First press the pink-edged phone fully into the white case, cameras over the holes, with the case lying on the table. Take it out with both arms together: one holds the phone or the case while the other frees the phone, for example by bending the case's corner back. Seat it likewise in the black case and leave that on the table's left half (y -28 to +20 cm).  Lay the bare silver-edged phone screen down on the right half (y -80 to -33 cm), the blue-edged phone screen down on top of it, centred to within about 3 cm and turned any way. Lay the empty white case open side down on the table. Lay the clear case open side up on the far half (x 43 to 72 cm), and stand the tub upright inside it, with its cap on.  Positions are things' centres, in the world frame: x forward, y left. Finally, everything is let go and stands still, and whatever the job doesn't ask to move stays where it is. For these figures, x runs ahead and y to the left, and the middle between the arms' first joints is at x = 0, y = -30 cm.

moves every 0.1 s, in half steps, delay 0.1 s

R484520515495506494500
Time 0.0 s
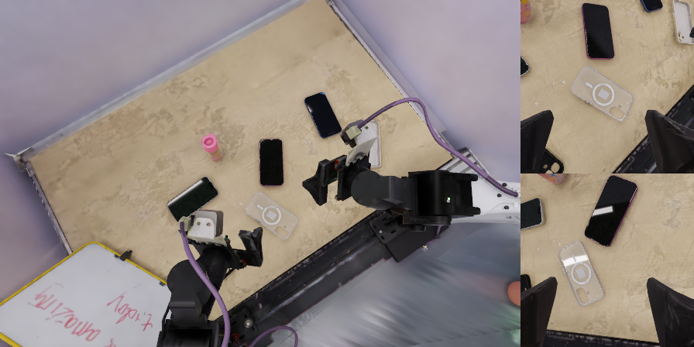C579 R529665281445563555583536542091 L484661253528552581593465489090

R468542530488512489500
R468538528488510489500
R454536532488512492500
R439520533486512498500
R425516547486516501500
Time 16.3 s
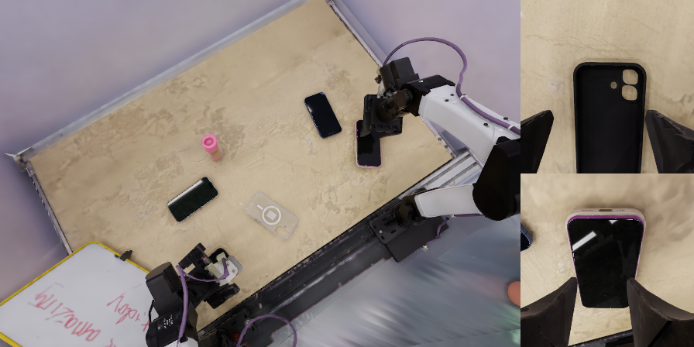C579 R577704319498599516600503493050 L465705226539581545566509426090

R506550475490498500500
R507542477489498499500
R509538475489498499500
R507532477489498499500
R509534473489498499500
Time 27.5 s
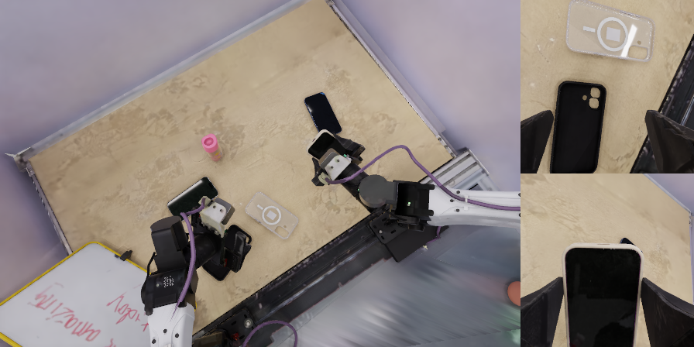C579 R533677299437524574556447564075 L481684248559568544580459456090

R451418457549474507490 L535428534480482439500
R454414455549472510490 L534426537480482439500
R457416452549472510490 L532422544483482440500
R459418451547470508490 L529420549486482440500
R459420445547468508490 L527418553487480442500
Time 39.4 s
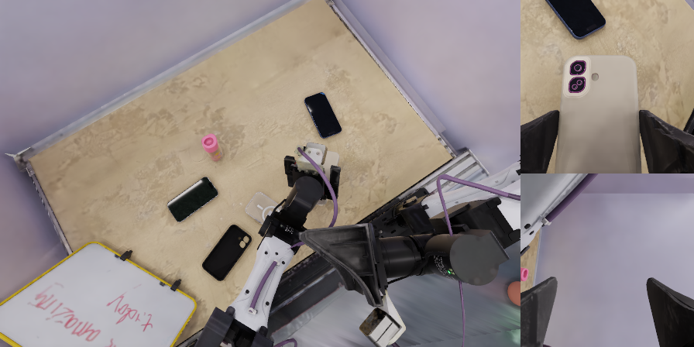C579 R511616247400507493493401508090 L539690288542548577591471469075

R502566547451518465500 L497592502527478560490
R499572544451518465500 L480580511523480545490
R500576541450520466500 L472564517518484532490
R501574537450520466500 L466542522514486517490
R502570534448522467500 L471526525512488511490
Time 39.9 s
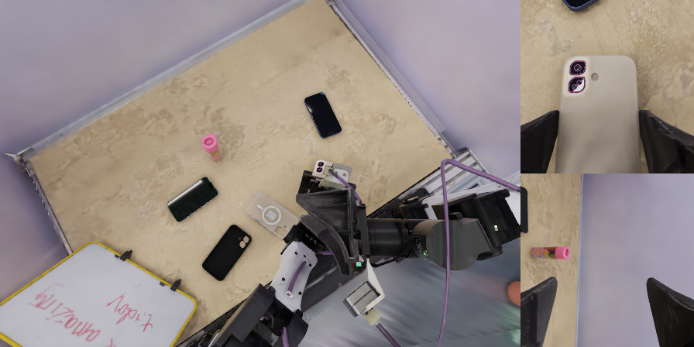C579 R511624256403523504480407531090 L542704285529550582595493471075

R503564536448524470500 L476520521510490510490
R503564536446524471500 L477524519507490509490
R505566535448526473500 L476526514505492509490
R506564533446528474500 L474528513503492510490
R506560531447528475500 L475530510503492510490
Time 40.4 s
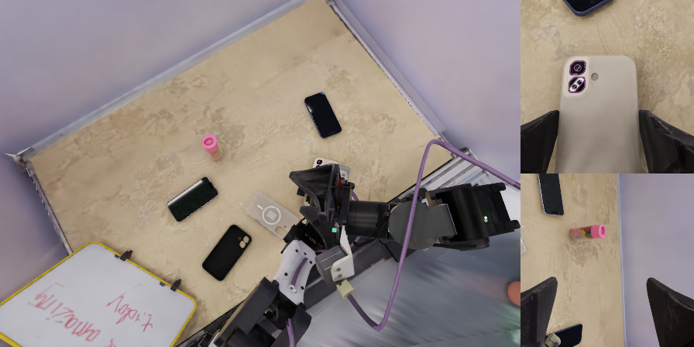C579 R511634265410542513473425560090 L542705287528547584596494472075

R506558531449530477500 L475530510503492510490
R505556529450532479500 L475528510503492510490
R505556529450534479500 L475526510503492510490
R505554529448536480500 L475522510503492510490
R506554531449536481500 L475520510503492510490
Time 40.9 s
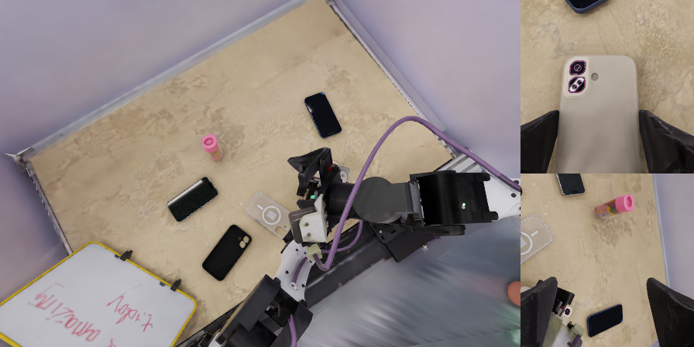C579 R511642271419556518479444580090 L542706287527546584596494472075

R506552531449538481500 L476520509500494510490
R507550528452538482500 L481514508501494507490
R507548528454540483500 L488504507
R508548527454540483500 L494498505
R508548527454542483500
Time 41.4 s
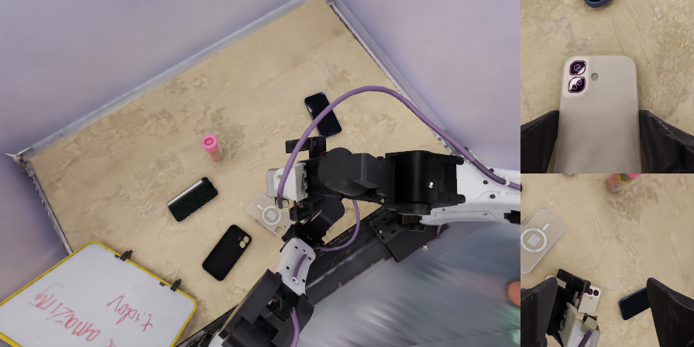C579 R510650279431569522496466594090 L539709288522547586597499475075

R508546527453544486500 L504498499
R508546527455544485500 L504498499
R510548525456544486500
R510544525456546486500
R510544523456546486500
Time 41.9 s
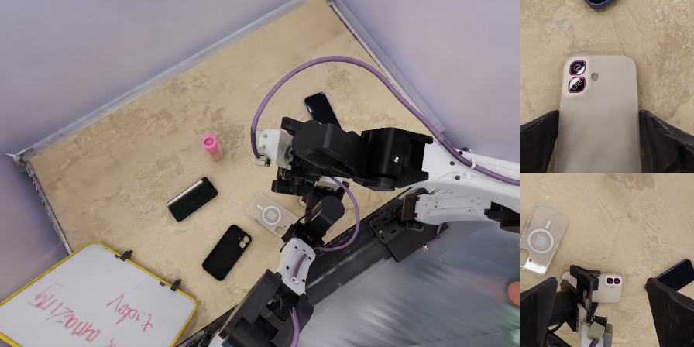C579 R510658287444580522522488597090 L539709288522546586597499476075

R510532513467536491500
R510530510470534491500
R512526508471530492500
R510524513471530492500
R510522510477524493500
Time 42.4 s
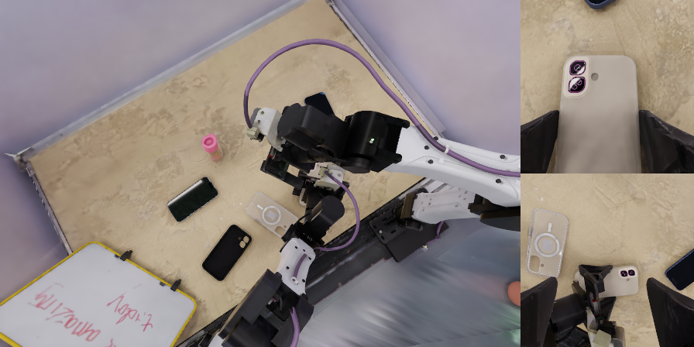C579 R510662291452585521539499592090 L539709288522546586597499476075

R511522504479522493500
R508518501479520493500
R509518505479522493500
R509520511479524493500
R512522508479524493500
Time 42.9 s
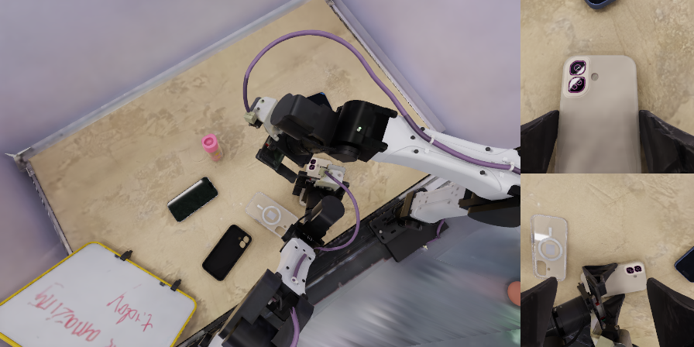C579 R510664293457588520550505587090 L539709288522546586597499476075

R512518503482518494500
R510512500485512497500
R510506497488508497500
R509506495489506499500
R509506495490504497500
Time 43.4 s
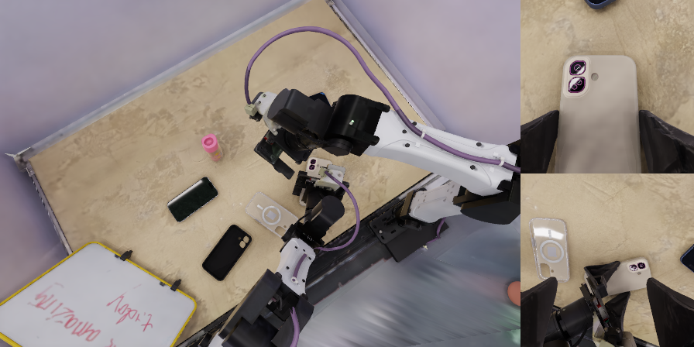C579 R510666294460590519556508583090 L539709288522546586597499476075

R510508497490504497500
R509506498493504498500
R506506498494502499500
R503504498
R502504496
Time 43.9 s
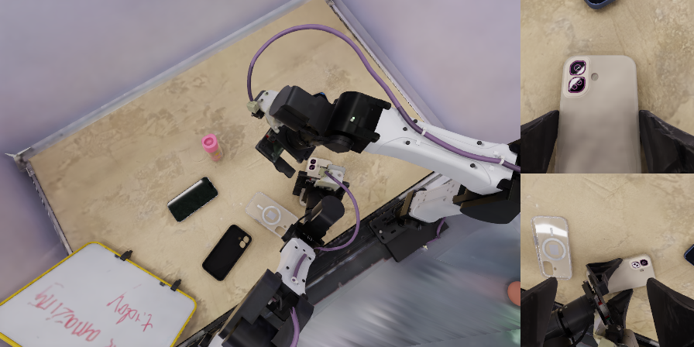C579 R511666294461591516557510581090 L539709288522546586597499475075

R502504499
R503504500
R503504500
R503504500
R503504500
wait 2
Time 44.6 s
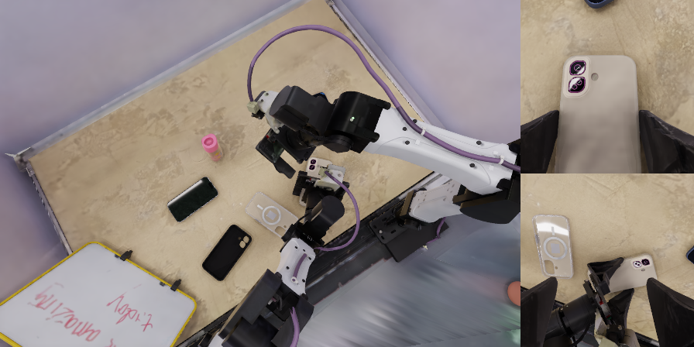C579 R511667294461591515557511581090 L539709288522547586597499475075

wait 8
R499508511492514496500
R499520521484528492500
R500528528478540489500
R498534530473546486500
R499532524470548485500
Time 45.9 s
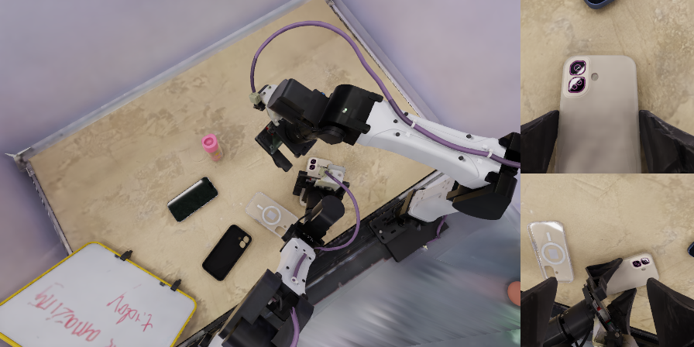C579 R511670298466593515567513573090 L539709288522547586597499475075

R499528521469550486500
R502530519469550486500
R502530516470552485500
R503532513470552485500
R503530513470552485500
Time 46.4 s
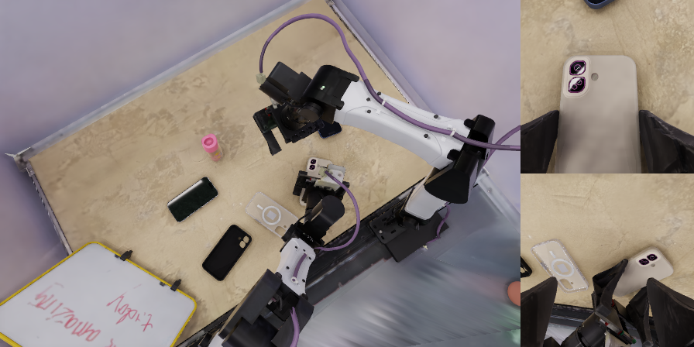C579 R511677305477597509586516548090 L539709288522547586597499475075

R504532512470552485500
R507532512471554482500
R507534509471554482500
R508534507472554481500
R511536501472554481500
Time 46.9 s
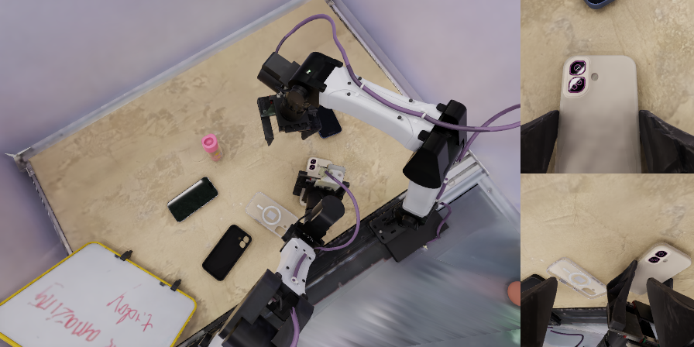C579 R512684310486599501598513516090 L539709288522547586597499475075

R513536497472554481500
R518536488471554480500
R521534481471554480500
R529540466476540483500
R538546455482526486500
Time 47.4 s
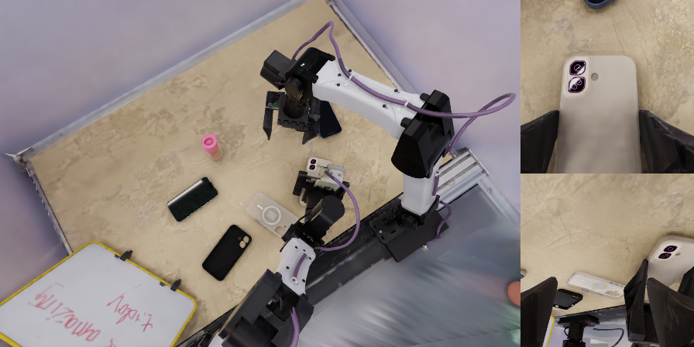C579 R514691312493599492599506485090 L539709288522547586597499475075

R538544452487514490500
R523522464496508498500
R507500479502506506500
R504494482503504508500
R506496482502502506500
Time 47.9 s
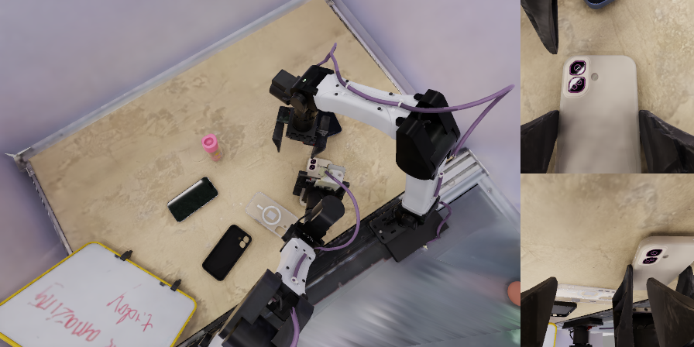C579 R521701305499599485597497476090 L539709288522547586597499475075

R505498483
R505496483
R503496485
R506496482
R508496481
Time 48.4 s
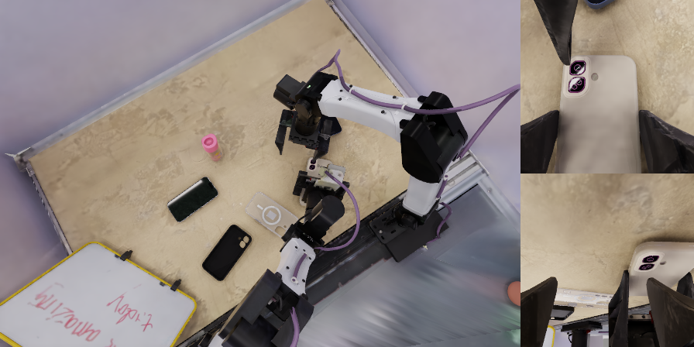C579 R523704304498599486597498476090 L539709288522547586597499475075

R505492483
R502488486
R497484490
R497484490
R500484490
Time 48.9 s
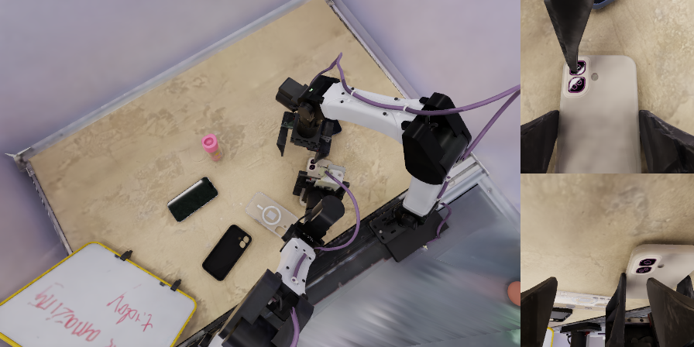C579 R523705303497599486597499475090 L539709288522547586597499475075

R501490489
R503496490
R503500490
R504500492
R503500495
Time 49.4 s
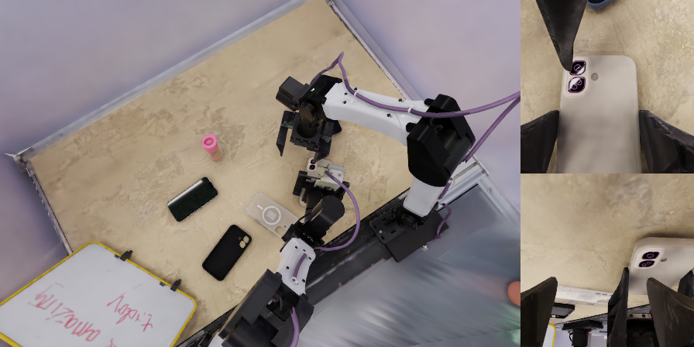C579 R523703302496599486597500475090 L539709288522547586597499475075

R503500498
hold
hold
hold
hold
